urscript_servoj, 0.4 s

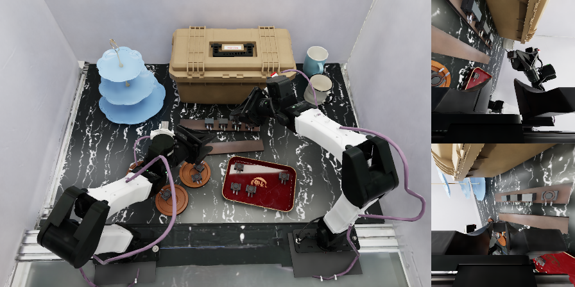R joints 24 97 68 -11 -18 56, 388 -56 154, 56 56 -61, -15 -65 -74, 30. L joints -31 76 26 31 10 -88, 292 48 151, 71 -63 -31, 24 -18 95, 54. Camera -164 50 946, 49 -3 -87, -5 -100 0
servoj([0.4161, 1.6864, 1.1801, -0.1968, -0.3126, 0.9741]) # right
rq_move(169) # right
servoj([-0.5371, 1.3295, 0.4617, 0.5423, 0.1740, -1.5315]) # left
rq_move(102) # left

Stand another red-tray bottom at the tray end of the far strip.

servoj([0.4685, 1.7643, 1.3027, -0.3884, -0.0006, 0.7185]) # right
rq_move(201) # right
servoj([-0.6120, 1.2547, 0.6196, 0.0037, -0.0084, -1.2760]) # left
rq_move(100) # left
